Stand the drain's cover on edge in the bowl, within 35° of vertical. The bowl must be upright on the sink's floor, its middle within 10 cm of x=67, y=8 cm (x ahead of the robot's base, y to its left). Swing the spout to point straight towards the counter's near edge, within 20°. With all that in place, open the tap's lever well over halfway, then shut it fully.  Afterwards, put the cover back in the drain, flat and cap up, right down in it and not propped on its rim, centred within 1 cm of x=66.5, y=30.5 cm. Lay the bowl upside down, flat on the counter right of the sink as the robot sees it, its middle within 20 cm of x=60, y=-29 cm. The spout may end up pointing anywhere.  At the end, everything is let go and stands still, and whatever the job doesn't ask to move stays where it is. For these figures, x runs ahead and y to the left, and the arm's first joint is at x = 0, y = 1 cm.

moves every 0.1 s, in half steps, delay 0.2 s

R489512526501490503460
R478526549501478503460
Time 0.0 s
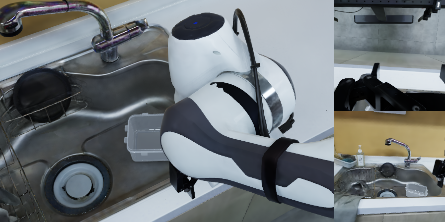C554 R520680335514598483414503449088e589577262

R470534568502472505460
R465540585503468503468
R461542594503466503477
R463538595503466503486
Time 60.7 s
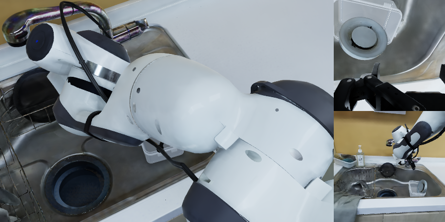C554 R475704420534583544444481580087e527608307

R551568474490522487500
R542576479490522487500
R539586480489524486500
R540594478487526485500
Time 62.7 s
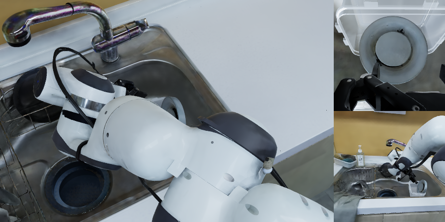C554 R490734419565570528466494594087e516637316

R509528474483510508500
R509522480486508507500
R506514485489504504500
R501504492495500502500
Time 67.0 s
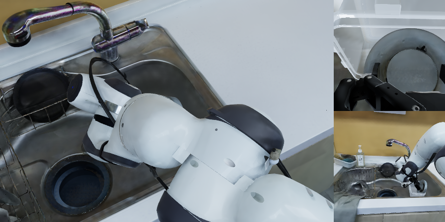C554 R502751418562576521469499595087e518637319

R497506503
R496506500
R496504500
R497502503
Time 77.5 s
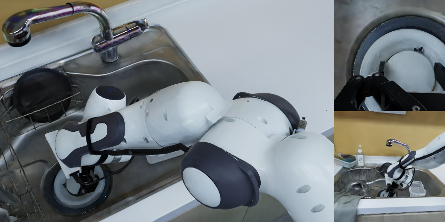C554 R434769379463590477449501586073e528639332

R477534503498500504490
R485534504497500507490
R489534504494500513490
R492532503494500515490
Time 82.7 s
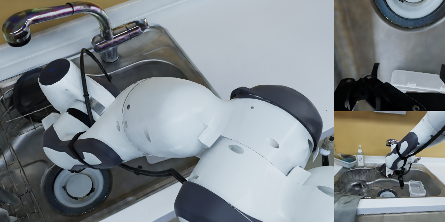C554 R464738388522597507459503591088e524615310

R555480520525512452500
R552484521525510452500
R535482520520508465500
R531480520520508469500
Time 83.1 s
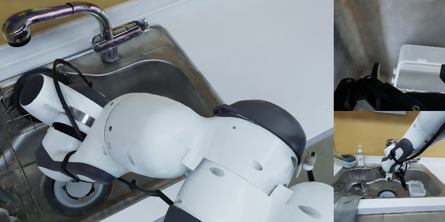C554 R474736388545588514463504593088e519618306

R529476519519508471500
R531474518519508471500
R520474515515506480500
R516476513514504482500
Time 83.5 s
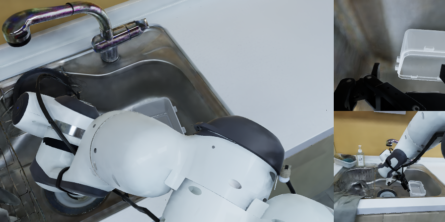C554 R479737390560578519466503594088e515625305

R516474513512504481500
R519472512512506481500
R519472512514506482500
R517474512515504480500
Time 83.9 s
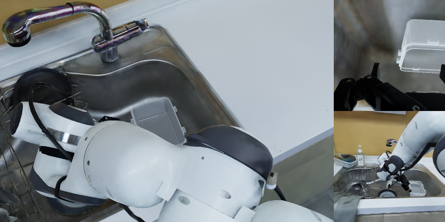C554 R482738390567571521468503595088e513630304

R512474512513504486500
R505474509511502490500
R500472509509502495500
R499470508508502497500
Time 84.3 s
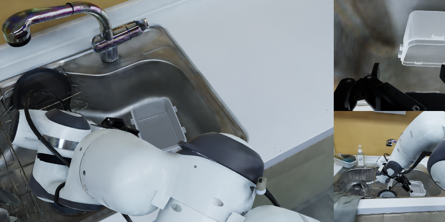C554 R485738391573564523469502595088e511634304

R499470506505504498500
R499470506505504498500
R500476504
R499484502
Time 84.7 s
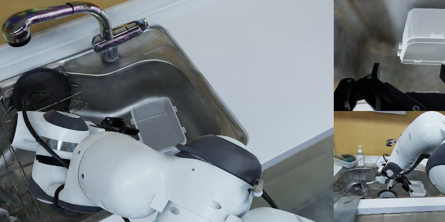C554 R485737392574563523469501595088e511635304

R501492498
R502496496
hold
hold
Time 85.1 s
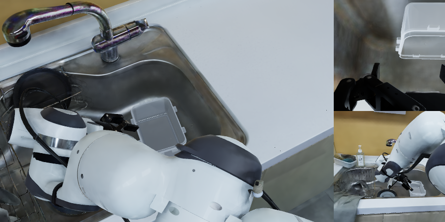C554 R485734392575562524470499595088e511635304

hold
R523522503500498500460
R538540508500498500460
R542548509502498501460
R540556513501496503460
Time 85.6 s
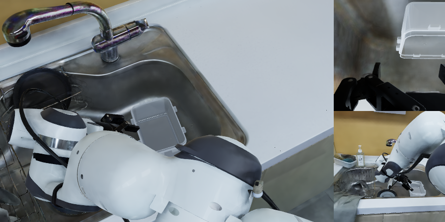C554 R486735392575561524470499595081e511635304

R534554513501496503469
R527550514500496504478
R519544512500496504487
R514540513
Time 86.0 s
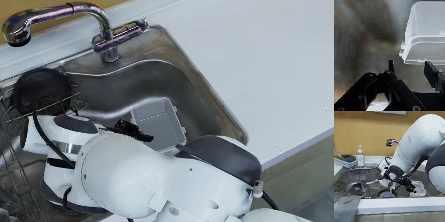C554 R492741393576560524470499595044e511635304

R511536514
R510534513
R510534513
R510534513
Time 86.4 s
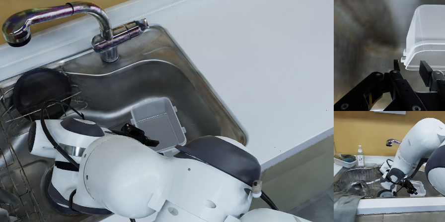C554 R494745393576560525470500595035e511636304

R508534512
R505532513
R503526512
R502522512
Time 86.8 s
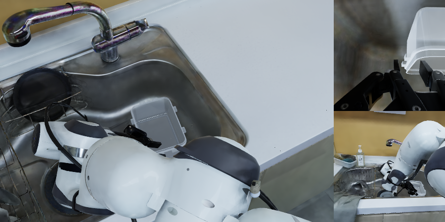C554 R496747394576560525469499595035e510637304

R500520511
R500518511
R498518510
R501516507
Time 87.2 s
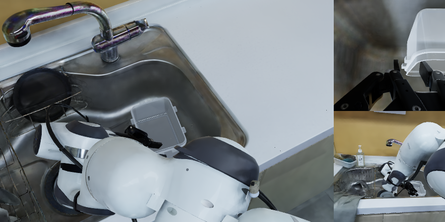C554 R496748394576560525469499595035e510637305

R500512504
R500506500
hold
hold
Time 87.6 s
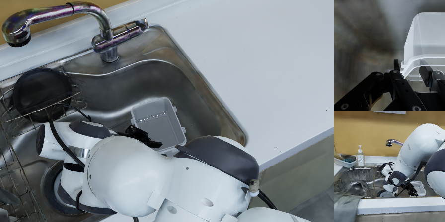C554 R496750395575561526468499595035e510638305

hold
hold
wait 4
R500498500500502500465
R500498500500502500465
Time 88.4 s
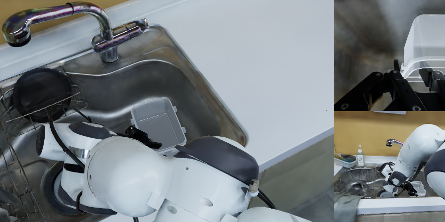C554 R496750395574562526468499595035e510638305

R500498500500502500467
R500498500500502500476
R500498500500500500486
R499498497500500500494
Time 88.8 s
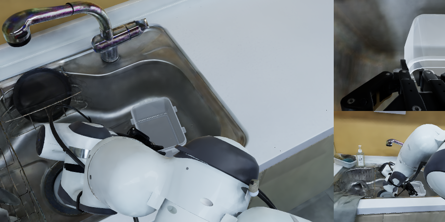C554 R496750395574562526468498595010e510638305

R499498497500500500494
R499498497500500500494
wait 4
R497464501
R492430503
R492394508497498497494
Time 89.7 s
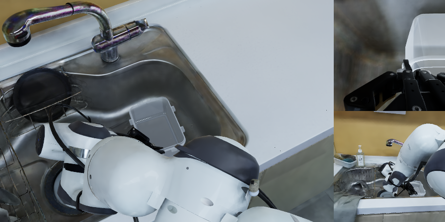C554 R496750395574562526469498595006e511637305

R494372508495496496494
R505356518488486488494
R517352525484478482494
R529350528478470475494
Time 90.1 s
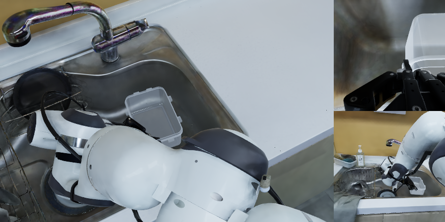C554 R493737397574562526468498595006e512631305

R535352530475464472494
R537356529473462471494
R538358528472462470494
R538370523470462469494
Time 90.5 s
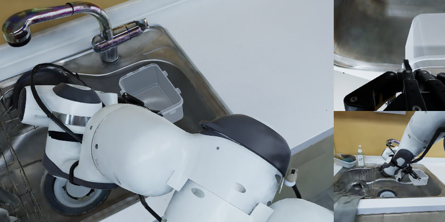C554 R495715403576557532455510589006e516621304

R535382520468464469494
R535398515464466467494
R534410513465468465494
R532420512463470464494
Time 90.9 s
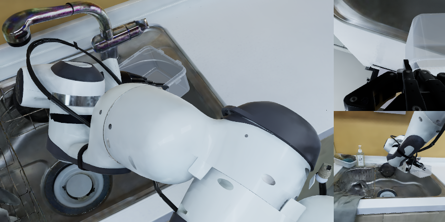C554 R499695409577551539442529576006e521612302

R531426514464470462494
R529432513464472462494
R529436513464472462494
R531440514464474462494
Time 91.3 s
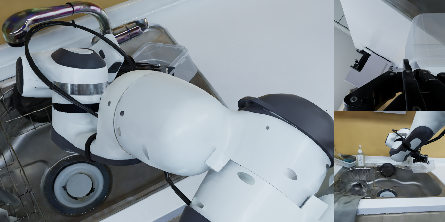C554 R503683412578545543438550560006e525607301

R531444514461474464494
R533448514461476464494
R534450517461476464494
R538454519460478463494
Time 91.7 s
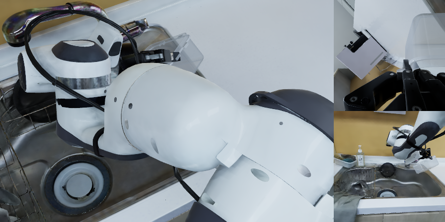C554 R506675415580539546441569542006e527604301

R540458519460478463494
R541462520460480463494
R542466523460480463494
R544470524458482462494
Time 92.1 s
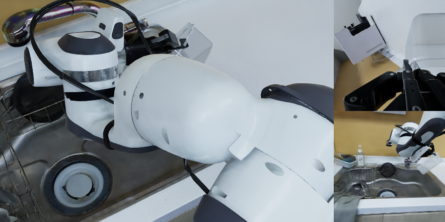C554 R510668418581534549451585522006e530602301

R543474525457482464494
R546478529457484464494
R546482531457484464494
R547486533455484463494
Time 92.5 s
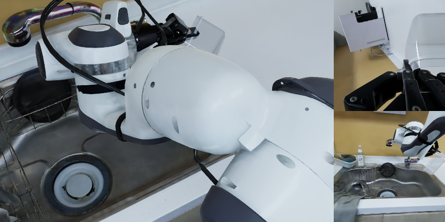C554 R517663422582528549467594501006e532600302

R548490534455484463494
R548494536454486465494
R549498539454486465494
R548504540454486465494
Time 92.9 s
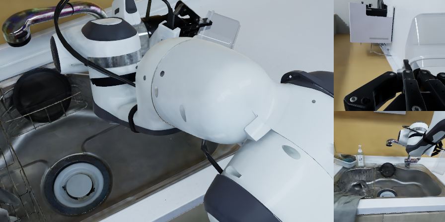C554 R524661427584523549485597480006e533600304

R545508542454486465494
R543514541454488465494
R541518542454488465494
R538522543454488465494
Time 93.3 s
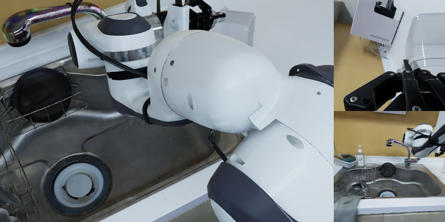C554 R532660432586519548502591460006e535600307

R537528545455490463494
R535534544455490463494
R534540543455490463494
R532546542455492463494
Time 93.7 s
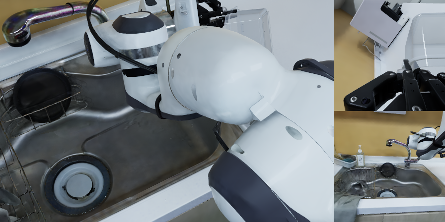C554 R539662436587515547518579441006e536601310

R533548540455492463494
R530554541455494463494
R530556541455494463494
R527560542455494463494
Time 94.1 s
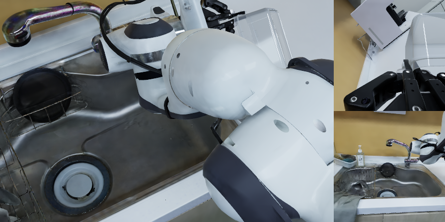C554 R545668440588510547532560427006e535605314

R525560543455494463494
R524564545455496463494
R523568547457496464494
R516580544462496468494
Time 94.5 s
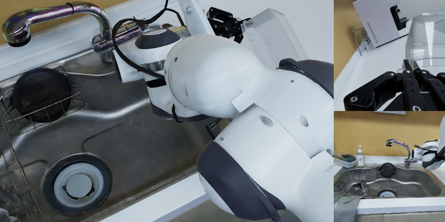C554 R551676443588505547542536417006e533610318

R508590541465496474494
R502590536472496479494
R497564531481496483494
R494556528486496487494
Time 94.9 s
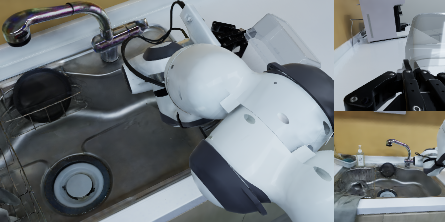C554 R555688446588502547546514412006e531617323

R493548525489498491494
R492548523490498493494
R494544524492498494494
R495542522492498494494
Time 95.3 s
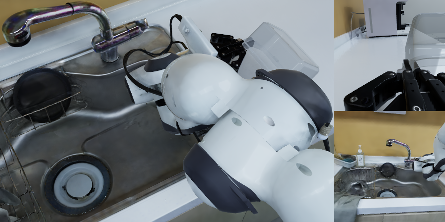C554 R555696447588500547547506412006e530623325

R496536520493500495494
R496532520493500497494
R496530518493500497494
R497530516493500497494
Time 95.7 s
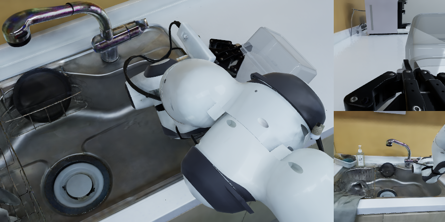C554 R555701447588500548548503412006e529626327

R497532516495500498494
R498526514
R498522514
R498516514
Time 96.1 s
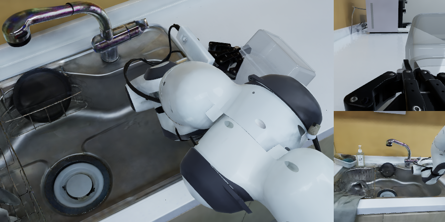C554 R555703448588499548548502412006e529628328

R498514514
R498514514
R500514515
R502514512
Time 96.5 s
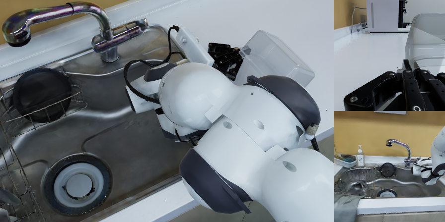C554 R555704448588499548548502412006e528629328

R501510507
R501508503
R500508500
R501508498
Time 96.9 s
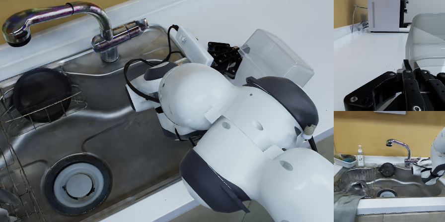C554 R555705450588499548548500412006e528631329

R501508498
R500508496
R500508496
R500508496
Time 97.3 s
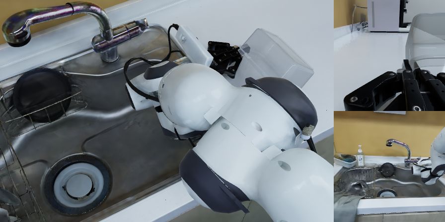C554 R555705450588499548548500412006e528631329

R495514491498500504540
R490522489495500507540
R480532485493500512540
R473526482492500514540
R468522479491500516540
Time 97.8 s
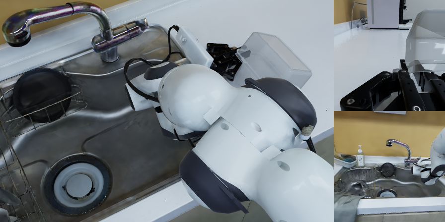C554 R554708450588502548548500412020e528632329

R466518479489500519540
R466512479489500519540
R468506477489500521538
R471498476489500519529
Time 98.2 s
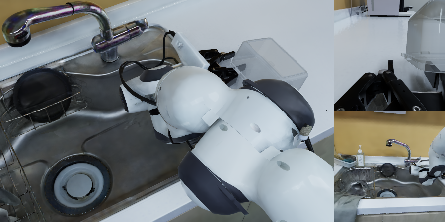C554 R550715447587511547548500412054e528632329

R472494475489500519520
R470492469491500516512
R467490466492500514500
R465488461493500510500
